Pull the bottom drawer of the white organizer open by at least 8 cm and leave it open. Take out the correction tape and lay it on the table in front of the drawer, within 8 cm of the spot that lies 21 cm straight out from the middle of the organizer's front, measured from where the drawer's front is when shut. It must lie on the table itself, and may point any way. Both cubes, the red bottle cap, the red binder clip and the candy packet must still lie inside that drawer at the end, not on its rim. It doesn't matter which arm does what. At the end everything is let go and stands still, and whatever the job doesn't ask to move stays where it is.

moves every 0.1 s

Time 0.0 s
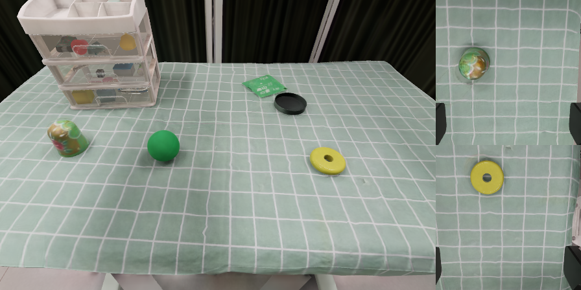C547 R551507312498600498496498400085e549421195 L428509315501600495496495400085e423421200

L504506501500504502500
L507511502501508504500
L512520507501512506500
L513524510502515507500
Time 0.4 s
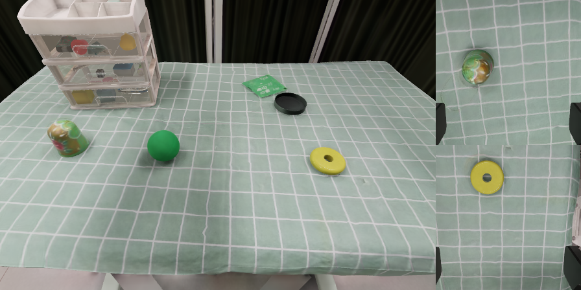C547 R551507312498600498496498400085e549421195 L431514316494600497482496402085e423420202

L513525514502517507500
L512524515503517507500
L510523516503516507500
L510523516503516506500
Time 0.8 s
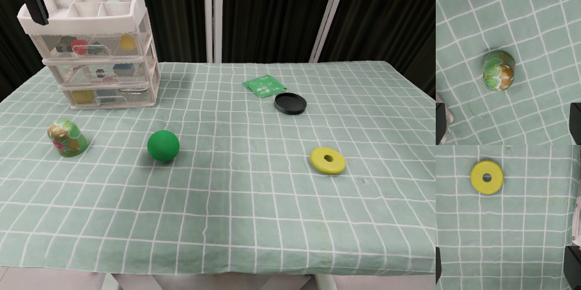C547 R551507312498600498496498400085e549421195 L436523321485599503461497408085e424417210

L510523516503517506500
L508523517503517506500
L508523518503517505500
L508523519503517504500
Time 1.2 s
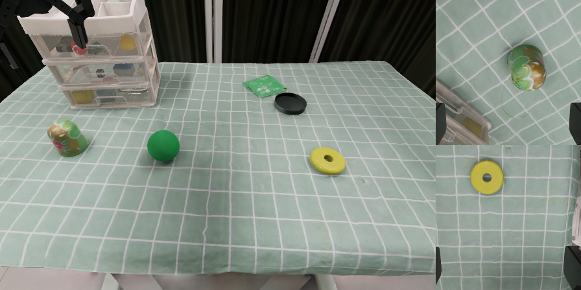C547 R551507312498600498496498400085e549421195 L440534329478597513436496424085e426414222

L507523519504517504500
L507524518505517504500
L507524518505517503500
L506524519506516502500
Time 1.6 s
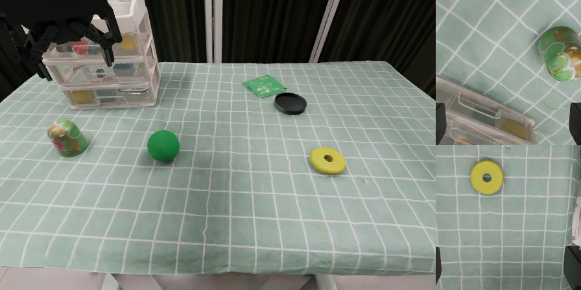C547 R551507312498600498496498400085e549421195 L444544336479594525418497443085e428413235

L506524520506516502500
L507524519507517502500
L507524520507517502500
L506525520508516501500
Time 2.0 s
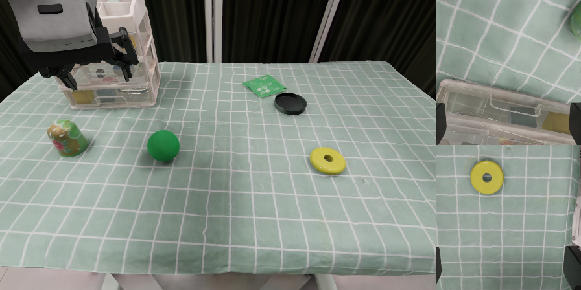C547 R551507312498600498496498400085e549421195 L446553343484591538407499464085e428415251

L505524519508515501500
L505522517508514501500e491512541
L504520515508512500500e494512534
L502513510505507499500e497508521
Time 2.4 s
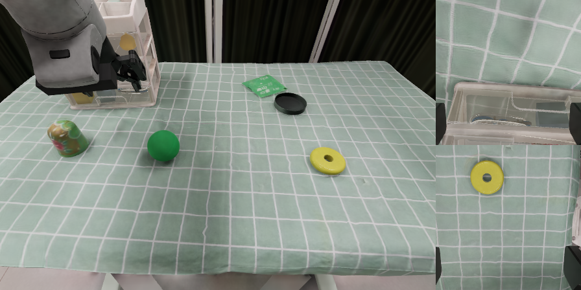C547 R551507312498600498496498400085e549421195 L448561349490587549402500480085e425418264

L502509507504505500500
L502506505503505501500
L502508505504504500500
L502509506503503500500
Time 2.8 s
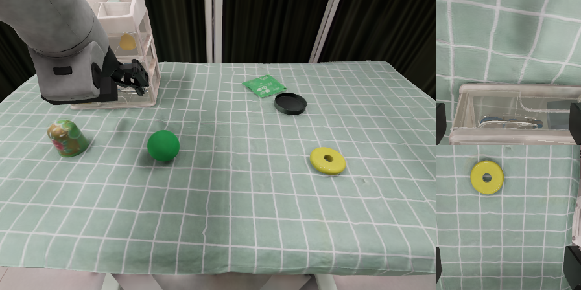C547 R551507312498600498496498400085e549421195 L448564351493584554401500487085e425420269

L501507506503503500500
L501506505502504500500
L501507504502504500500
L501506504502502500500
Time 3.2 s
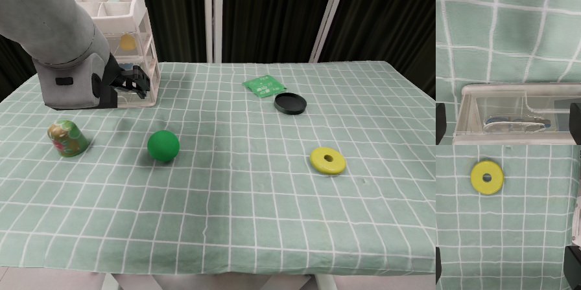C547 R551507312498600498496498400085e549421195 L449566352495582556400500492085e424422272

L501503502
hold
hold
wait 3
L503511508500500500493
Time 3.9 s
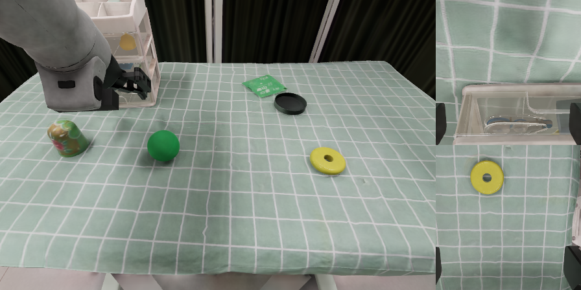C547 R551507312498600498496498400085e549421195 L449567353495582557400500492085e424422273

L505519515500499500493
L505521515500499500495
L503515512
L501508511
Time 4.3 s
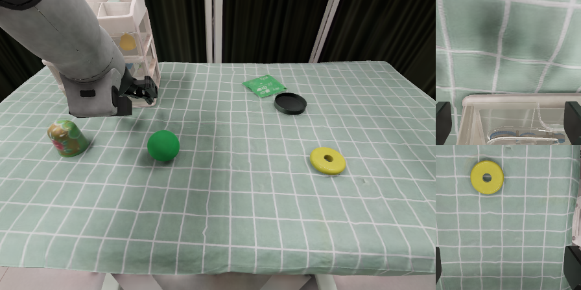C547 R551507312498600498496498400085e549421195 L450574359495582557400500491078e423428282

L501509511
L501511509
L501508507
L501505506
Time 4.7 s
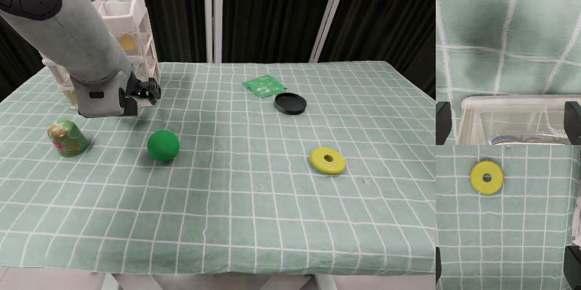C547 R551507312498600498496498400085e549421195 L451577362495582557400500491078e422431286

L500504503
L499505504
L499504506
L499505507
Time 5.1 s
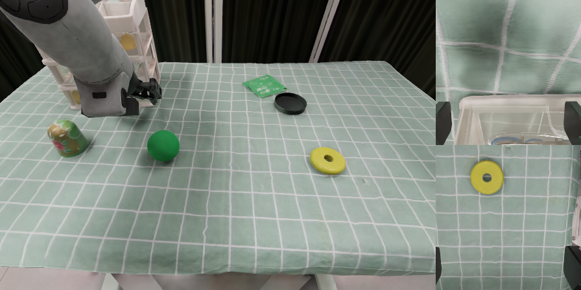C547 R551507312498600498496498400085e549421195 L451578364495582557400500491078e422432287

L500504503500500501460
L500502500499500501460
L500500500500500500460
L499500500500500500460
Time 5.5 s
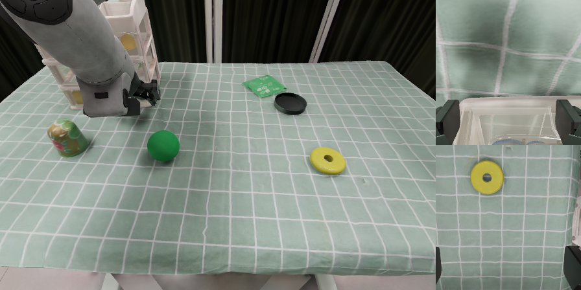C547 R551507312498600498496498400085e549421195 L451579364495582557400500491066e422432288

L499501500500500500460
L499501500500500500460
L499501500
L499500500
L499500500
L499501500
L499500500
L500500500
L500500500
hold
L501501490
L501501481
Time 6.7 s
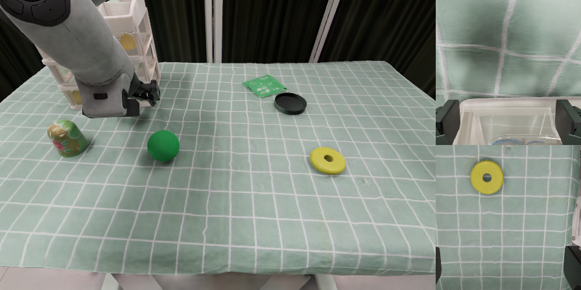C547 R551507312498600498496498400085e549421195 L451579363495582557400500492066e422432287

L503501468
L503500464
L503500463
L503500465
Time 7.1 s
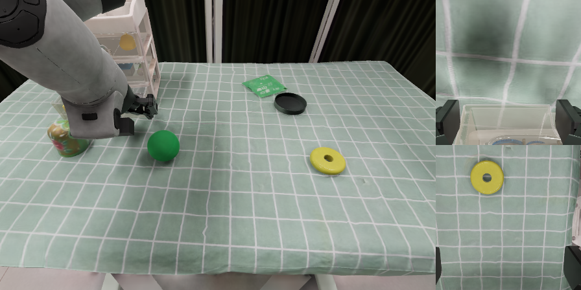C547 R551507312498600498496498400085e549421195 L452579349495582557400500492066e424428282

L503500473
L502500481
L501500489
L501500491
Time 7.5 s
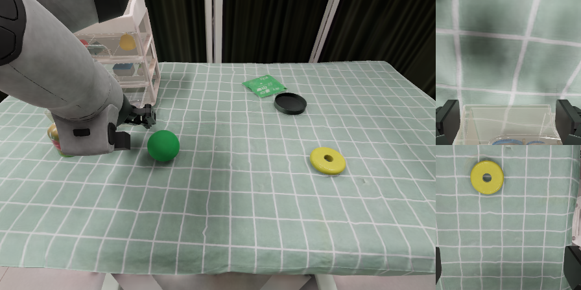C547 R551507312498600498496498400085e549421195 L453579343495582557400500492066e425426279

L501500494500500500514
L501500497500500500512
L501500499500500500512
L501500499500500500507
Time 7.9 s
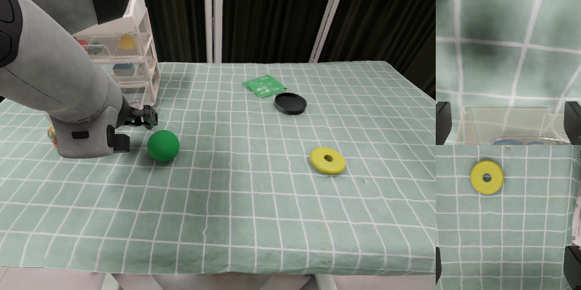C547 R551507312498600498496498400085e549421195 L453579341495582557400500491078e425425278

hold
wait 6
L500491490499500501500
L500483480498500502500
L496474479497501503500
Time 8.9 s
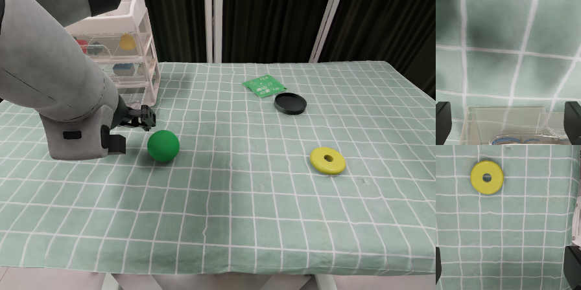C547 R551507312498600498496498400085e549421195 L453574336494583556400498492078e426422272

L493472486496501504500
L486476501495500504460
L483478511495501504460
L483483519495501503460
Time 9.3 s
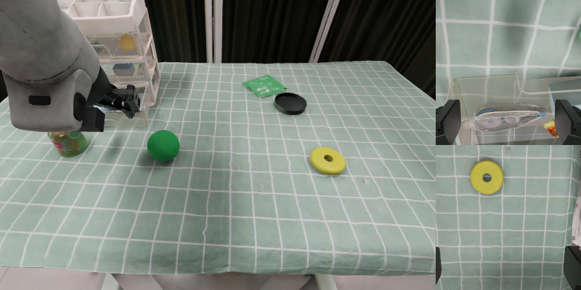C547 R551507312498600498496498400085e549421195 L447564337490585551401492493061e427417261

L485486522494501503469
L489489523495501503478
L492492519496501502487
L494495515497501502500
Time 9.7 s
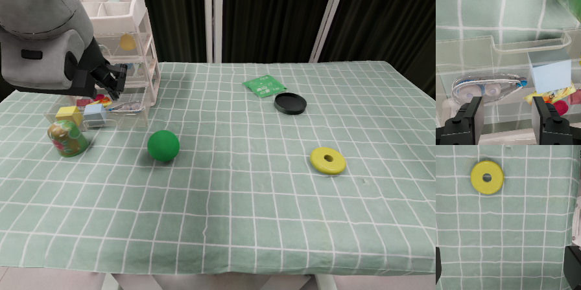C547 R551507312498600498496498400085e549421195 L443560346486588546401487495035e425417261

L497498508
L497498508498500501500
L497498508
L496497510498500501500
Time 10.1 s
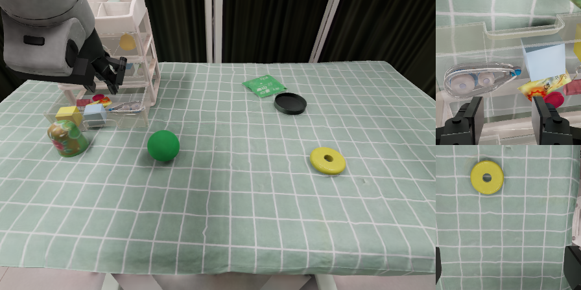C547 R551507312498600498496498400085e549421195 L442558349485588544401486495035e425417261

L497498508
L498499507
L498498507499501501500
L497499508
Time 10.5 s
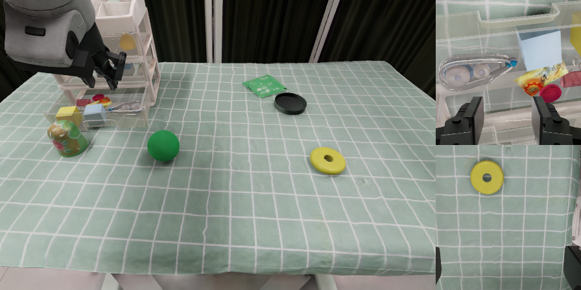C547 R551507312498600498496498400085e549421195 L441557352484589543401484496035e424417262

L498499506
L499500503
hold
hold
hold
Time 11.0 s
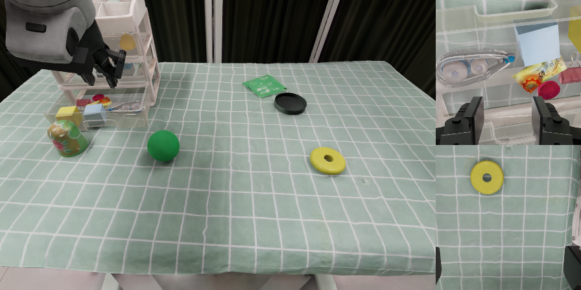C547 R551507312498600498496498400085e549421195 L440557353484589543401484496035e424418263

L499513506503501505468
L498526512507502511468
L500533517510501514471
L501530518510501513481
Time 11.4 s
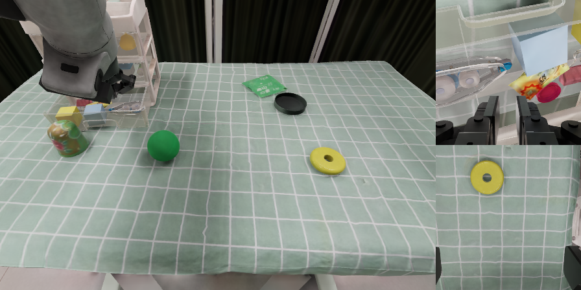C547 R551507312498600498496498400085e549421195 L439567357471581551405469495009e425423273

L495523516506501507489
L493521515
L493513512
L496507508
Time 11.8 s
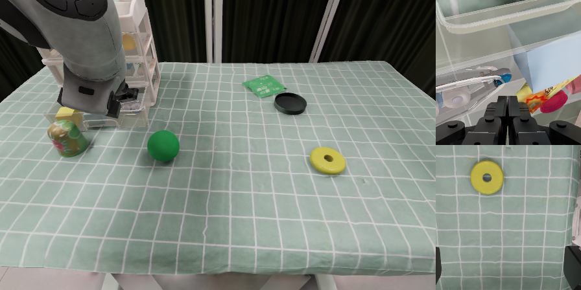C547 R551507312498600498496498400085e549421195 L436575362468578553406465495003e425428282

L502501499500500500500
L502500495498499501497
L501500491492496502497
L500499489487494502497
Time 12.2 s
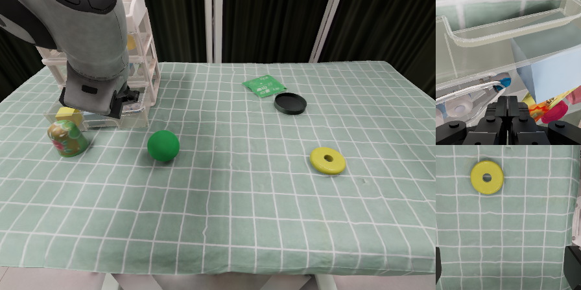C547 R551507312498600498496498400085e549421195 L437576359465582546407463494001e425428282

L502498487484493502500
L503499485484493501500
L505499486488495501500
L505499490492497501499
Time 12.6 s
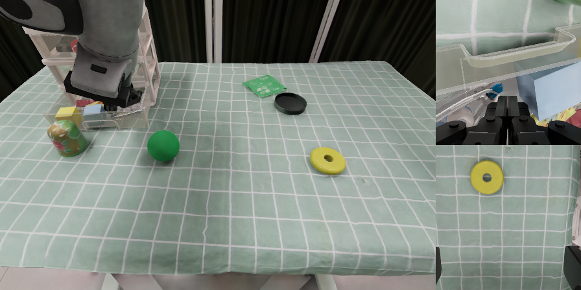C547 R551507312498600498496498400085e549421195 L438576354461588527408461494001e426427281

L502499495496498501499
L500499498
L501489501499505495499
L503480501497510491499
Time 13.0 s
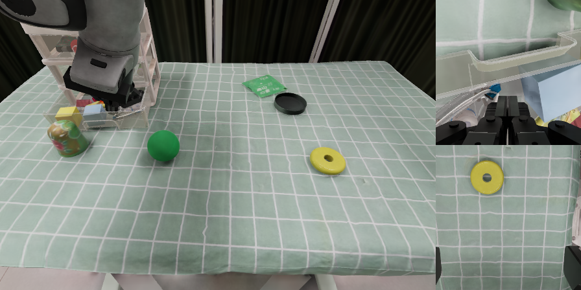C547 R551507312498600498496498400085e549421195 L440574352465591524407464499001e425426279

L501478500497512488499
L501485498497512489499
L507493497497511489540
L506491499497511490540
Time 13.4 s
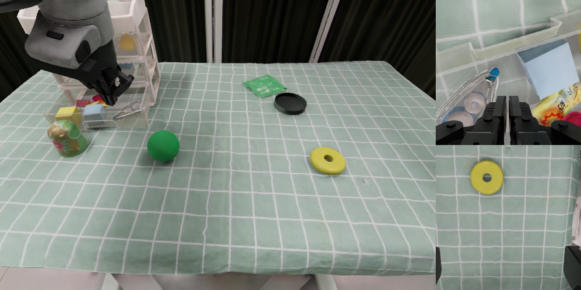C547 R551507312498600498496498400085e549421195 L441568352485596524403480517008e421422272

L506489501497512490538
L505490499496512489529
L506492499496512489521
L507491499497512489513
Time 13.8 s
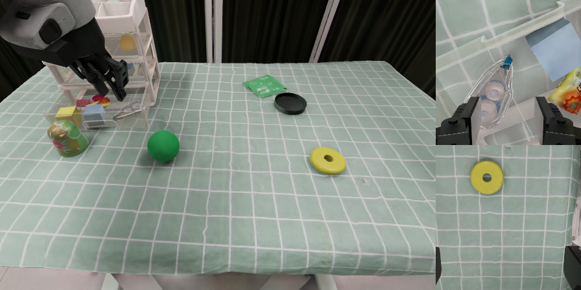C547 R551507312498600498496498400085e549421195 L443564353501598521406494533038e417421270

L504494499498506494500
L502499499
L503501500
L503500501
